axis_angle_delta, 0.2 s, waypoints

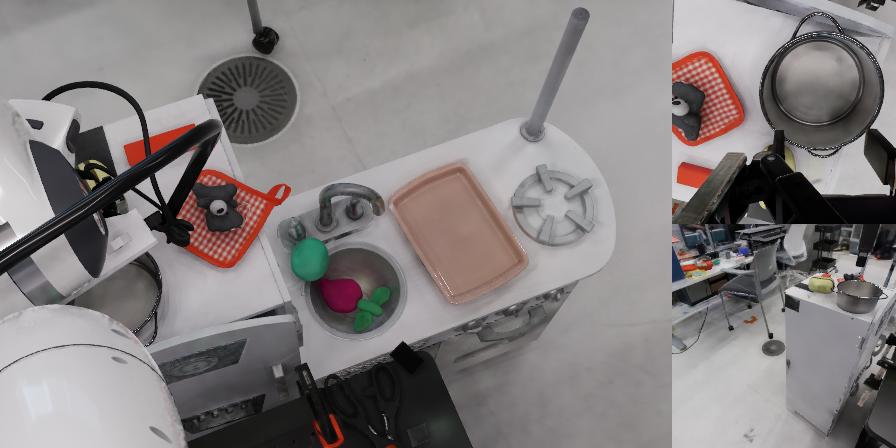R 503 67 131, 3 -7 -100, -27 96 -8, 60. Camera 96 -65 1054, 35 -13 -93, -34 -94 0

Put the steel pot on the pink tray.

position: -3.0 4.6 1.5; rotation: 0.66 0.31 0.68 5.6; gripper: 5.9
